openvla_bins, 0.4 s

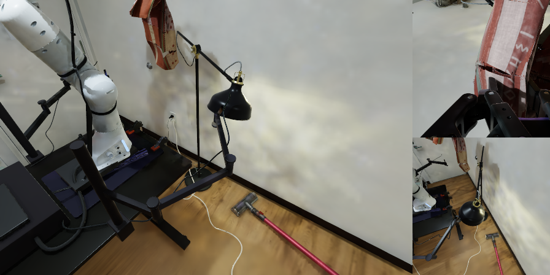R -249 -685 887, 78 56 27, -44 20 87, 37. Camera 710, 0 -76 -65

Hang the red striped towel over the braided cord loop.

108 138 166 97 102 90 0
